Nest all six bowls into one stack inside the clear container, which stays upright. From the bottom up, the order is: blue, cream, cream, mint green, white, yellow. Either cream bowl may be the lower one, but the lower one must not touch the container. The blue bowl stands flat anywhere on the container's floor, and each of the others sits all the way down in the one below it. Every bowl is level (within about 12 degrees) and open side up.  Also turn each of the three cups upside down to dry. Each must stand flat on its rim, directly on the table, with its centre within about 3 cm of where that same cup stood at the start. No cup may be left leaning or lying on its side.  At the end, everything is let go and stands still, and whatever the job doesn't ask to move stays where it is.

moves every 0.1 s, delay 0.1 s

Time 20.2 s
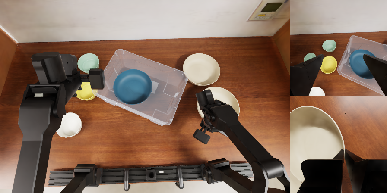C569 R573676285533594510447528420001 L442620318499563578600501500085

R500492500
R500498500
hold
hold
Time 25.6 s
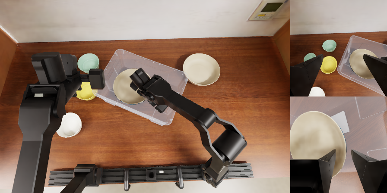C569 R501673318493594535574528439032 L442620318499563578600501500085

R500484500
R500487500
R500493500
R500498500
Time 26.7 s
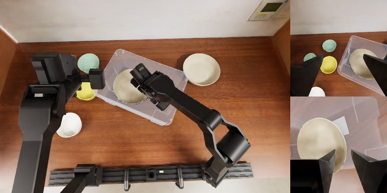C569 R505666320496593536570529434032 L442620318499563578600501500085

R613453527512551501500
R607456513511548500500
R574470503508533500500
R531487499504514500500
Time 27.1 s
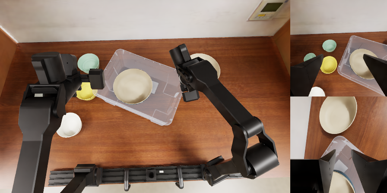C569 R545649329522587544519541411032 L442620318499563578600501500085

R506497500
hold
hold
hold
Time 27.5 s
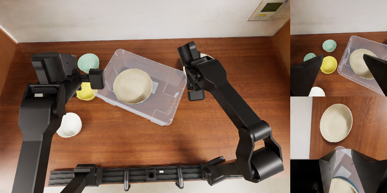C569 R549647329525586545512543410032 L442620318499563578600501500085

hold
R509518506497507505500
R530559518492524514500
R550591521488538521500
R545580512490534519500
R522537504496516509500
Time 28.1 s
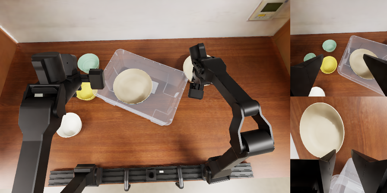C569 R563671335520594526473531409032 L442620318499563578600501500085

R503507502499503502500
R498499501
hold
hold
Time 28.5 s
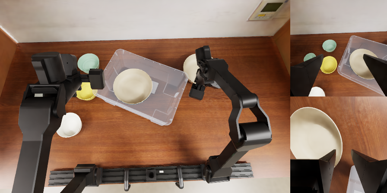C569 R566676335517596522465527411032 L442620318499563578600501500085

hold
R501506501
R502511503
R502515504
R502514504
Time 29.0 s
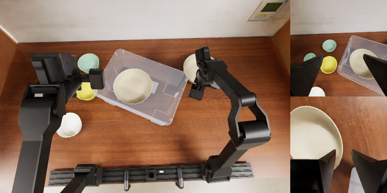C569 R566679336517596522464527411032 L442620318499563578600501500085

R503514503
R502511503
R500507501500500500468
R500502500500499500468
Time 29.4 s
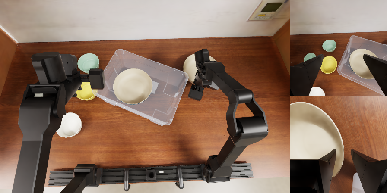C569 R567684337518596522464527411024 L442620318499563578600501500085

R500501500500500500483
hold
hold
hold
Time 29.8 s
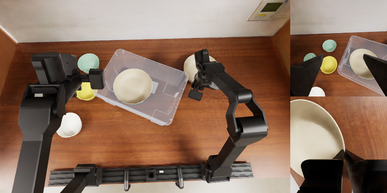C569 R567684338518596523465528411001 L442620318499563578600501500085

R500494500
R500488499
R500484500
R500484501
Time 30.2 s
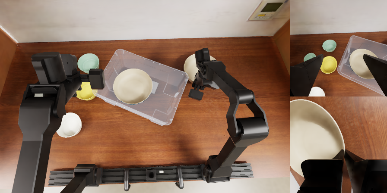C569 R567682337518596522465527410001 L442620318499563578600501500085

R500484500
R500484500
R500485501
R499491501
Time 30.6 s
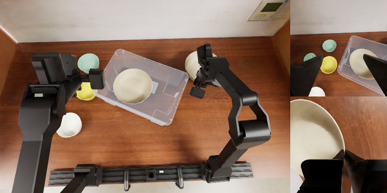C569 R567676337518596522465527411001 L442620318499563578600501500085

R500496501
R500499500
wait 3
R496489501501497500500
R489463501504490500500
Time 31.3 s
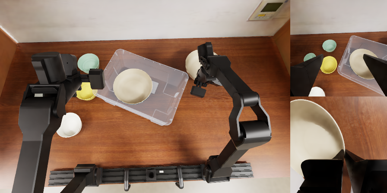C569 R567674337518596522465527411001 L442620318499563578600501500085

R480433500507482499500
R476417493508477498500
R479423487508479498500
R486448487506485498500
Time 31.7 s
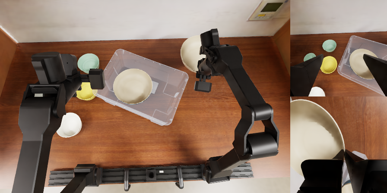C569 R559648336512593534488536407001 L442620318499563578600501500085

R495478494503494499500
R499496499
hold
hold
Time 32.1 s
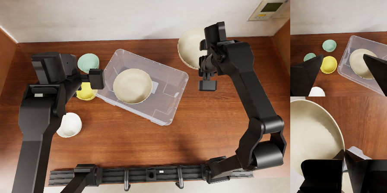C569 R557638334510592539496539408001 L442620318499563578600501500085

hold
R488502500499494500500
R457508497499479501500
R422515490499462501500
R399519478499451502500
R398519466499449502500
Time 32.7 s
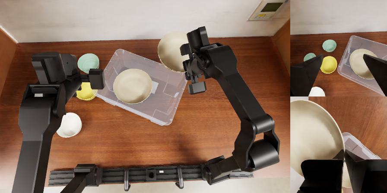C569 R536642331495592538528538412001 L442620318499563578600501500085

R413517462500455502500
R445511471500470502500
R478504487500487501500
R496501498
